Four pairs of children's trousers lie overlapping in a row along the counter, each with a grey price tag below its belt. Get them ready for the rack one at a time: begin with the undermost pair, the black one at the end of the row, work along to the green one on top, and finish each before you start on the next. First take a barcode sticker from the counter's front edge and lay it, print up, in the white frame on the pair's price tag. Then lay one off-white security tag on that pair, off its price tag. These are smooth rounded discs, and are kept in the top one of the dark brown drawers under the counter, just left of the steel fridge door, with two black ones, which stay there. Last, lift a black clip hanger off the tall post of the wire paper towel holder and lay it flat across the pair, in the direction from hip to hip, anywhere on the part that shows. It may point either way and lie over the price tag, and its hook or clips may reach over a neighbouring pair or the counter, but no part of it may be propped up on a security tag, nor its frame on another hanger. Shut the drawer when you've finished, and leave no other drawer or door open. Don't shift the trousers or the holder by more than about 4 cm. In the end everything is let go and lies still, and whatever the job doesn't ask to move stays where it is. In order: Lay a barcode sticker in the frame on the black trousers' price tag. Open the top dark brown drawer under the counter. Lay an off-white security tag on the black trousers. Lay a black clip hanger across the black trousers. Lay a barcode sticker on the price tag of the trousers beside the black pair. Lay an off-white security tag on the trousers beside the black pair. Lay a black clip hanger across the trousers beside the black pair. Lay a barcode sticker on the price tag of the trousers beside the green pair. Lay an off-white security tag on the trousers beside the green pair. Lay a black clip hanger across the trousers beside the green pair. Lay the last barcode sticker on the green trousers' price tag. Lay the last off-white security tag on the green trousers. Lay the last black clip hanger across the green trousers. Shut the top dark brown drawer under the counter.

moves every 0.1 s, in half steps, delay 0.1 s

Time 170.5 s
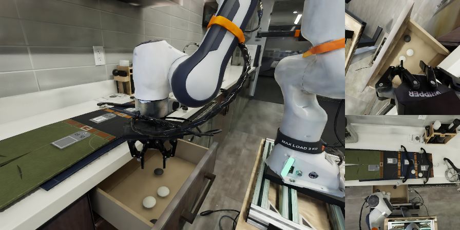C522 R489592356502600499400502496060e571445369

R469600486501496504500
R467590485
R465576485
R463552484
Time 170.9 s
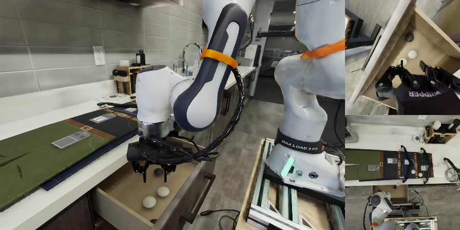C522 R490605357501600501400501495060e562451366

R462544482
R462538482
R464536480
R466536481
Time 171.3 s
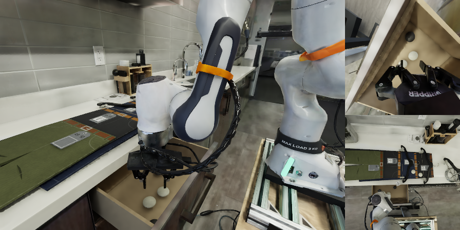C522 R490611357501600501400501496060e557454365

R466534481
R466532483
R466532483497496503500
R466532483497496503500
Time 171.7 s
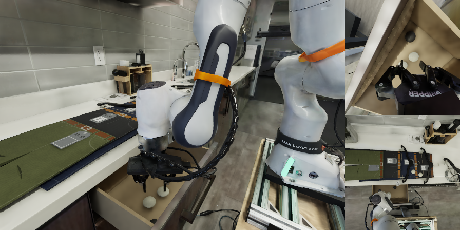C522 R490614357501600502400501496060e555456364

R468526481497496503500
R468520481495496503500
R468516481495496503500
R468512481495496503500
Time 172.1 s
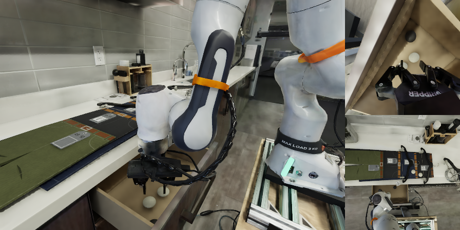C522 R490616357501600502400501496060e553458364

R468510481497494503500
R468510481497494503500
R473512485497494501500
R482510492
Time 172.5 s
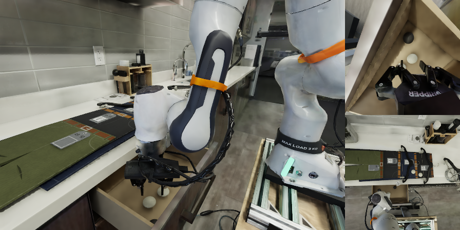C522 R487617355500600501400500495060e552459364

R490508499
R497502501
hold
R504496499
